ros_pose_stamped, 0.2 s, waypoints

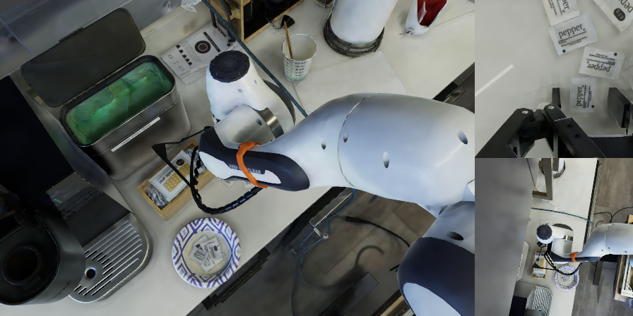R 629 16 11, 0 -1 -100, 56 83 -1, 52. Camera 335 209 837, 30 -20 -93, -59 -80 -2
pose: {position: {x: 0.6289, y: 0.0161, z: 0.0112}, orientation: {x: 0.291, y: 0.957, z: -0.004, w: 0.002}}
gripper: {position: 0.0521}

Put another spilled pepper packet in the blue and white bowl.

pose: {position: {x: 0.6271, y: 0.0167, z: 0.0120}, orientation: {x: 0.293, y: 0.956, z: -0.003, w: -0.001}}
gripper: {position: 0.0520}
